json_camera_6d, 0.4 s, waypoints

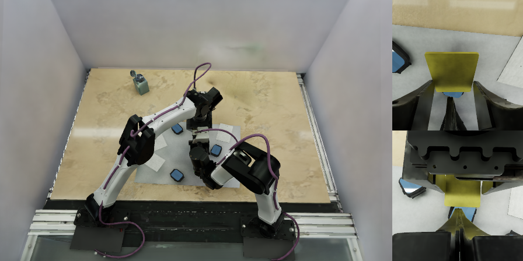R 6 35 1042, -8 -74 67, 100 -5 6, 0. L 11 -8 1060, -2 17 99, 100 0 2, 53. Camera 966, 2 -50 -86
{"right": {"position": [0.006, 0.035, 1.042], "rotation": [0.012, -0.670, -0.742, 0.996, -0.054, 0.064], "gripper": 0.000}, "left": {"position": [0.011, -0.008, 1.060], "rotation": [-0.003, -0.986, 0.169, 1.000, 0.000, 0.019], "gripper": 0.053}}

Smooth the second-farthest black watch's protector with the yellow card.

{"right": {"position": [0.007, 0.035, 1.042], "rotation": [0.012, -0.670, -0.743, 0.997, -0.052, 0.062], "gripper": 0.000}, "left": {"position": [0.011, -0.010, 1.057], "rotation": [-0.005, -0.986, 0.164, 1.000, -0.003, 0.014], "gripper": 0.013}}
